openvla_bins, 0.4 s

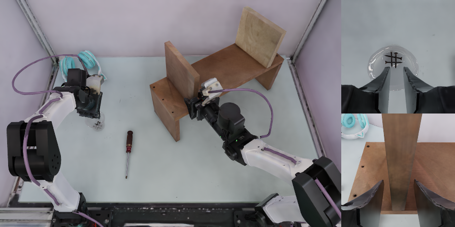R 73 -55 891, -53 -70 48, 85 -47 24, 45. L -294 5 1041, 12 10 99, 98 16 -13, 19. Camera 949, -2 -54 -84

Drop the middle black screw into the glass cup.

135 136 121 128 128 128 136 127 117 110 127 128 128 60
